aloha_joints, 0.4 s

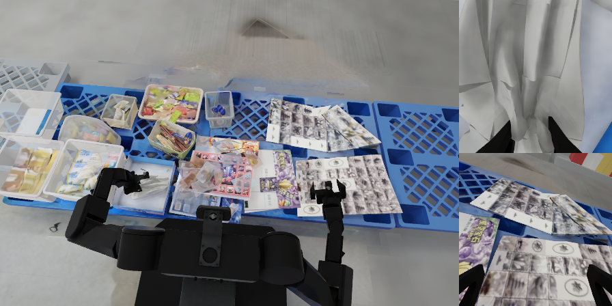R joints 19 38 -21 -100 -25 15 19, 378 -468 221, 94 -2 -33, 8 -95 30, 99. L joints 16 -50 -19 66 19 -71 -37, 348 418 53, 7 -25 -96, -93 -37 3, 29. Camera -95 -41 1348, 46 1 -89, 7 -100 2
[0.283, -0.873, -0.339, 1.160, 0.325, -1.231, -0.652, 0.29, 0.326, 0.666, -0.375, -1.752, -0.428, 0.269, 0.327, 0.99]

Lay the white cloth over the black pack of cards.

[0.290, -1.038, -0.360, 1.336, 0.724, -1.202, -0.928, 0.00, 0.326, 0.666, -0.375, -1.752, -0.428, 0.269, 0.327, 0.99]
